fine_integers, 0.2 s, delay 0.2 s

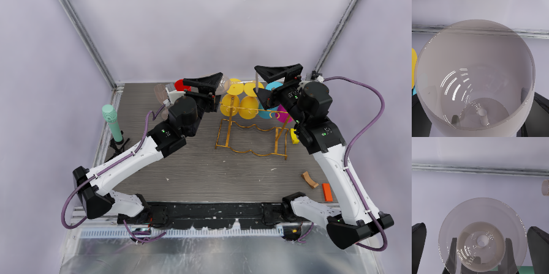R 320 -144 469, 92 39 -5, -1 -11 -99, 85. L 323 -15 450, 95 -32 0, 2 5 100, 70. Camera -162 11 973, 49 2 -87, -1 -100 -3
32034,-14405,46899,-14728,8772,-9668,8536,32314,-1479,45025,13136,10007,9236,6954

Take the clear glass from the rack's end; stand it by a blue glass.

32118,-14380,46415,-14924,8866,-9701,8700,32220,-1485,44797,13103,10007,9228,5482
